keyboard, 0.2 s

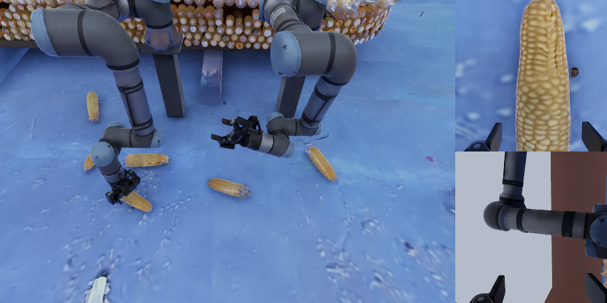R -32 681 627, -90 -43 -4, -43 90 -2, 88. L -424 1024 545, 0 100 0, -51 0 -86, 88. Camera 1047, 1 79 61, 100 -1 0

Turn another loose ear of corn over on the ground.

L> r36 x1
